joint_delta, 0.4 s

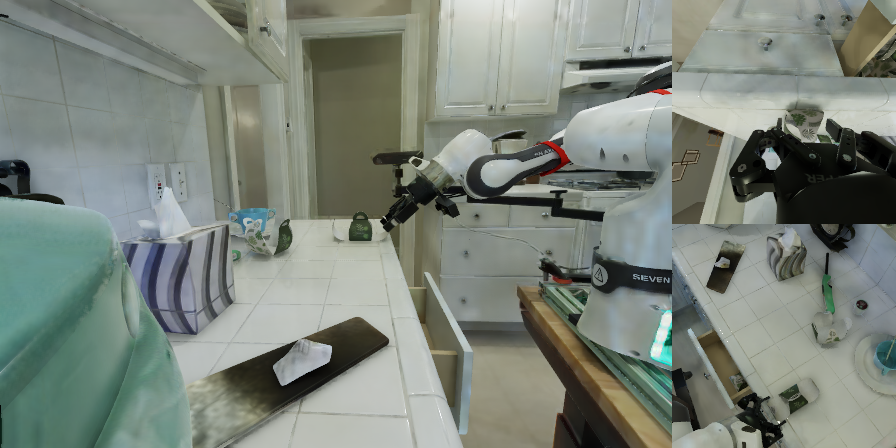R joints -145 78 74 -143 -84 156 -16, 394 -352 246, 72 5 -69, -6 100 1, 78. Camera 428 550 450, 11 -97 -21, -99 -11 -2

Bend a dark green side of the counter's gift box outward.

R508375690511653305626499
